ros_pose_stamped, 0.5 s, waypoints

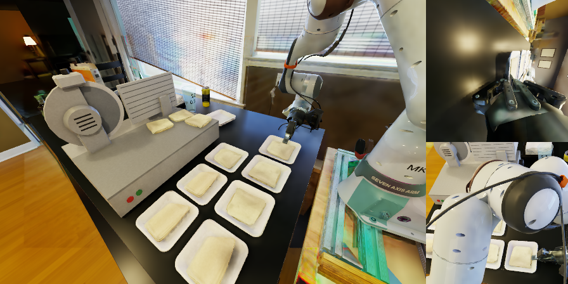R 288 -183 22, -1 84 -54, 1 54 84, 9. Camera 198 494 473, 50 -63 -59, -80 -60 -4
pose: {position: {x: 0.2876, y: -0.1825, z: 0.0223}, orientation: {x: -0.001, y: -0.878, z: -0.478, w: 0.006}}
gripper: {position: 0.0085}

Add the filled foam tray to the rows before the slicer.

pose: {position: {x: 0.2848, y: -0.1763, z: 0.0216}, orientation: {x: 0.000, y: -0.895, z: -0.447, w: 0.002}}
gripper: {position: 0.0083}
